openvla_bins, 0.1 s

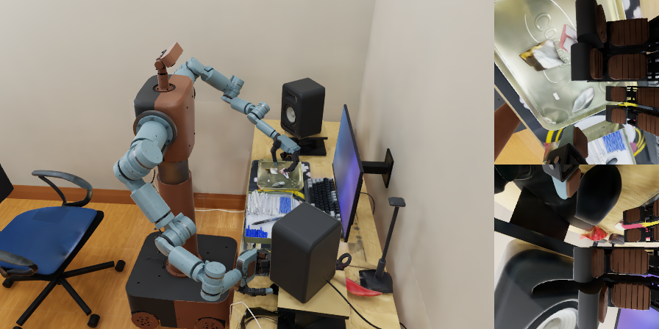R 100 418 1554, 86 34 -39, -52 56 -65, 78, tips -75 -63 115, -94 -152 119, -71 -166 115, -14 -82 63, 5 -92 53. L 162 11 2073, -47 83 30, 88 47 7, 40, tips -73 76 106, -77 126 112, -53 137 111, -12 82 60, 8 92 54. Camera 1272, 0 -83 -56

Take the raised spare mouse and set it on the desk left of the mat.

132 131 128 128 128 128 136 128 128 128 128 128 128 128 128 128 128 128 128 128 128 128 128 128 128 128 128 128 74 128 128 128 128 128 128 128 128 128 128 128 128 128 128 128
